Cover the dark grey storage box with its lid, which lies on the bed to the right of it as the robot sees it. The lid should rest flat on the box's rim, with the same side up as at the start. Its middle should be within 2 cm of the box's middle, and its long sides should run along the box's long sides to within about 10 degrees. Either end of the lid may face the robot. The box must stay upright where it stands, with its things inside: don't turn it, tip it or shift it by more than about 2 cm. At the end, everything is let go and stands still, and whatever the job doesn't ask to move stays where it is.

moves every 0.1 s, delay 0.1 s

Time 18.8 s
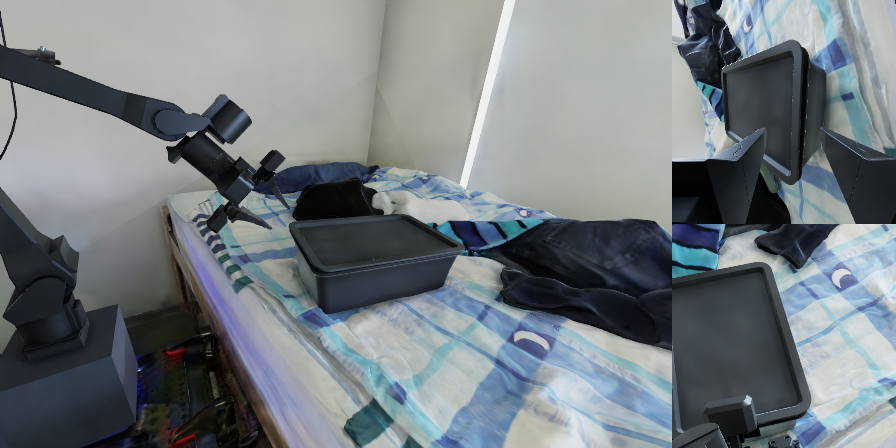C523 R474551377572569509436570469050

hold
hold
hold
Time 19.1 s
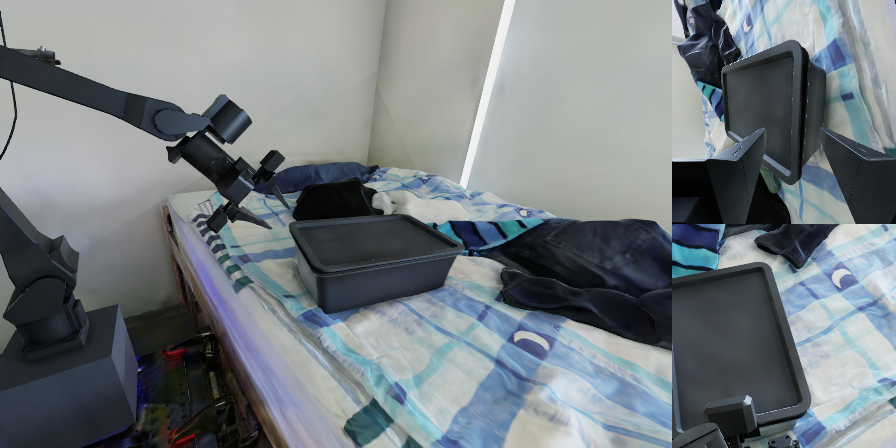C523 R474551377572569509436570469050

done
